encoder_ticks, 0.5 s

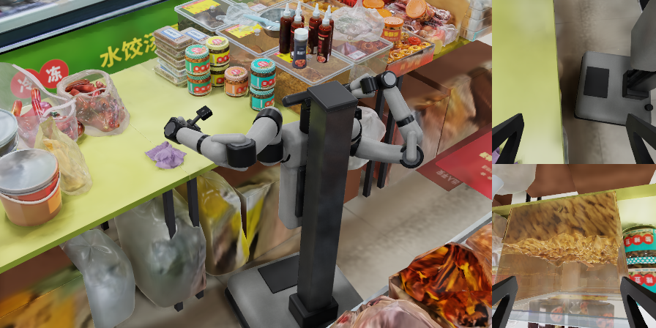R joints 51 66 130 -137 30 -78 -89, 269 -269 149, 76 0 -65, 0 100 0, 89. L joints -81 133 -77 -127 49 -15 -86, 231 293 130, 10 -70 -71, -99 -15 0, 89. Torso joints 389. Base. Camera -1518 942 1515, 71 -33 -62, -42 -91 0
2623,2794,3522,491,2394,1160,1035,89,1129,3562,1167,602,2603,1879,1064,89,389,0,0,2048

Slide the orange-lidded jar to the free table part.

2623,2794,3522,491,2395,1160,1035,88,1129,3562,1167,602,2603,1879,1064,89,389,18,6,2015
